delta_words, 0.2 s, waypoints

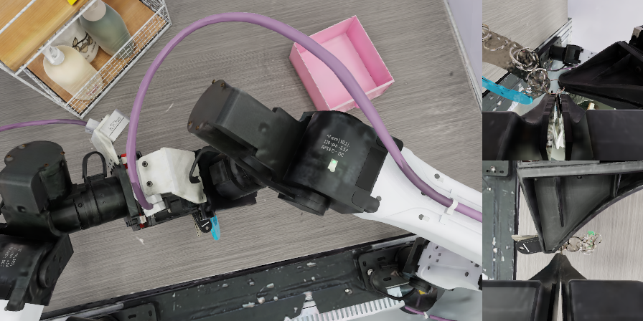R -53 511 45, -66 72 -21, -28 3 96, 2. L -76 518 35, 86 40 32, 41 -91 5, 7. Camera 764, 0 98 18, 100 0 0

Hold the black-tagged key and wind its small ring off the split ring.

R down 4 away 4 cw 1 tipright 1 close 2 L close 7
